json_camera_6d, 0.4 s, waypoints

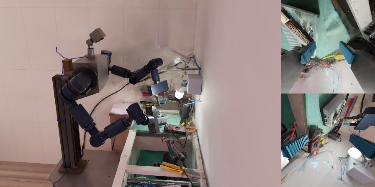R 117 170 1641, 37 8 92, -15 -98 15, 92. L 163 73 1918, 25 96 15, 80 -29 53, 53. Camera 845, 0 -94 -34
{"right": {"position": [0.117, 0.170, 1.641], "rotation": [-0.916, 0.193, 0.351, -0.150, -0.978, 0.147], "gripper": 0.092}, "left": {"position": [0.163, 0.073, 1.918], "rotation": [-0.547, 0.013, 0.837, 0.799, -0.291, 0.527], "gripper": 0.053}}

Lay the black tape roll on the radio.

{"right": {"position": [0.118, 0.171, 1.640], "rotation": [-0.916, 0.195, 0.349, -0.152, -0.977, 0.147], "gripper": 0.092}, "left": {"position": [0.175, 0.042, 1.966], "rotation": [-0.624, -0.061, 0.779, 0.750, -0.328, 0.575], "gripper": 0.053}}
